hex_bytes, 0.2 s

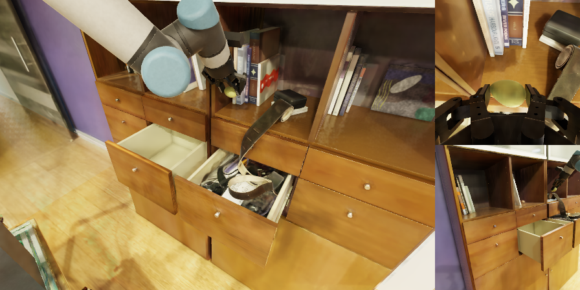R 43 242 658, 30 77 57, 88 1 -47, 47. Camera 708, 1 57 82, 100 -1 0

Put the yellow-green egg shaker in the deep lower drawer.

79F7066727BF694851E93
